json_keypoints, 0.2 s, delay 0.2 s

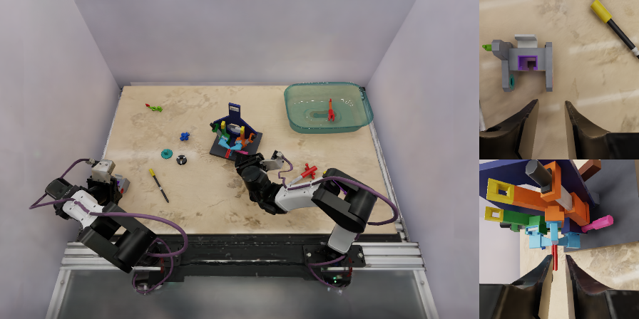R 324 6 113, 96 12 -24, -15 -49 -86, 17. L 195 446 70, 69 -13 -71, -18 -98 1, 30. Camera -155 12 954, 48 0 -87, 0 -100 0
{"right": {"points": [207.9, -8.7, 141.3, 326.3, 14.5, 128.7, 320.9, -3.5, 97.3]}, "left": {"points": [112.7, 461.1, 155.6, 190.9, 420.8, 70.3, 199.8, 470.4, 69.8]}}

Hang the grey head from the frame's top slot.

{"right": {"points": [207.9, -8.7, 141.4, 326.3, 14.6, 128.8, 320.9, -3.5, 97.4]}, "left": {"points": [118.9, 463.4, 143.7, 197.3, 423.2, 58.4, 206.3, 472.9, 58.2]}}
